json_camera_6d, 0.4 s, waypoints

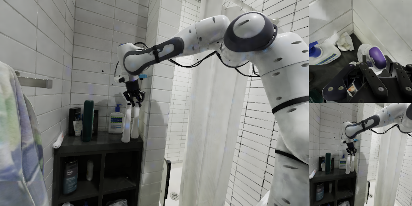R -113 13 724, 11 87 49, 95 5 -31, 44. Camera 583, 10 -99 -7
{"arm": {"position": [-0.113, 0.013, 0.724], "rotation": [0.292, -0.496, 0.818, 0.951, 0.054, -0.306], "gripper": 0.044}}

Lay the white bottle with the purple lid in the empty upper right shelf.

{"arm": {"position": [-0.107, 0.003, 0.725], "rotation": [0.281, -0.503, 0.817, 0.952, 0.041, -0.303], "gripper": 0.003}}
